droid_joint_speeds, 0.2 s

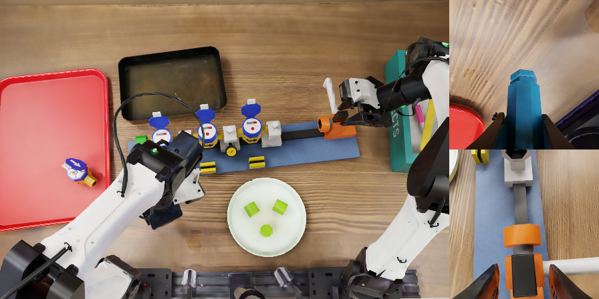R joints -16 120 94 -78 -37 -111, 364 -240 117, -2 64 -77, 100 4 0, 37. L joints -32 80 51 -74 -8 30, 150 183 98, -12 22 -97, -87 -49 -1, 24. Camera 24 35 906, 31 0 -95, -1 -100 0

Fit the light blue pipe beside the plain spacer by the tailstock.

[0.00, 0.00, 0.00, 0.00, 0.00, 0.00, 0.62, 0.30, -0.45, -0.32, 0.44, 0.40, 0.45, 0.86]
